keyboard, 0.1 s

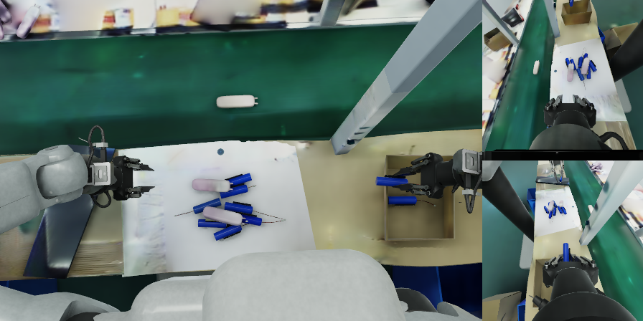R 338 1187 168, -50 86 1, 6 2 100, 24. L -203 1222 178, 45 88 12, 5 10 -99, 37. Camera 1321, 0 98 18, 100 0 0

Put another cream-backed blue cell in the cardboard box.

R> d15 f13 w1 x24 L> d22 f1 s13 i2 e1
